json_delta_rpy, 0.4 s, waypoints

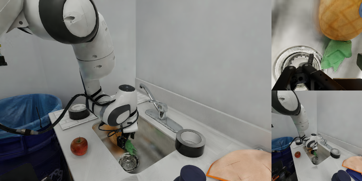R 598 158 -103, 12 16 -98, 97 20 15, 78. Camera 165 -341 455, 65 66 -37, 71 -70 -1

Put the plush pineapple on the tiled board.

{"arm": {"position": {"x": 11.7, "y": 6.4, "z": -28.6}, "rotation": {"roll": -0.4, "pitch": -0.6, "yaw": -0.3}}}
